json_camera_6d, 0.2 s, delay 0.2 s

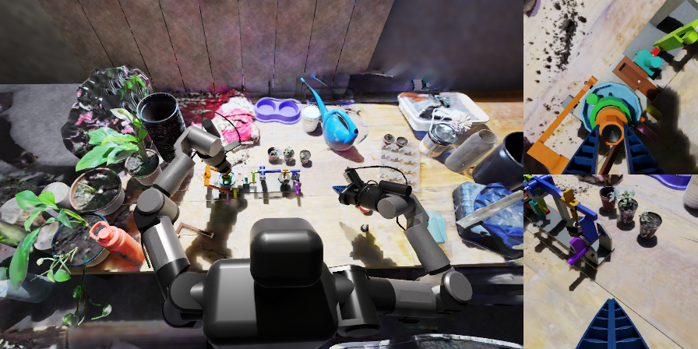R 298 56 1113, -51 -15 84, 74 -58 35, 0. L -157 -13 1176, 18 34 92, 69 63 -36, 22. Camera 1154, 1 -51 -86
{"right": {"position": [0.298, 0.056, 1.113], "rotation": [-0.434, -0.804, -0.408, 0.741, -0.575, 0.347], "gripper": 0.000}, "left": {"position": [-0.157, -0.013, 1.176], "rotation": [0.704, -0.699, 0.123, 0.688, 0.628, -0.365], "gripper": 0.022}}

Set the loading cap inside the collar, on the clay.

{"right": {"position": [0.298, 0.056, 1.113], "rotation": [-0.433, -0.804, -0.407, 0.741, -0.575, 0.347], "gripper": 0.000}, "left": {"position": [-0.159, -0.009, 1.181], "rotation": [0.704, -0.699, 0.125, 0.688, 0.628, -0.364], "gripper": 0.000}}
